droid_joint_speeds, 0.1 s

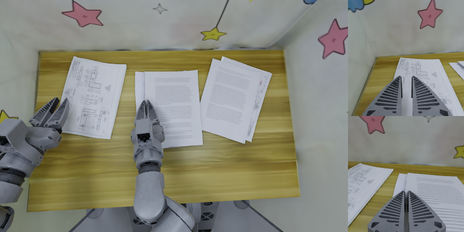R joints -54 13 -34 -85 21 -42 -41, 525 99 49, 84 9 -54, 10 -100 0, 7. L joints 67 32 -9 -106 -29 54 -7, 531 376 88, 84 -8 -54, -10 -100 0, 25. Base. Camera 394 31 637, 14 -5 -99, -4 -100 5

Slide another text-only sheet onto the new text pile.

[0.15, -0.03, -0.28, 0.41, 0.17, 0.36, -0.12, 1.00, 0.00, 0.00, 0.00, 0.00, 0.00, 0.00, 0.00, 0.79, 0.000, 0.000, 0.00]
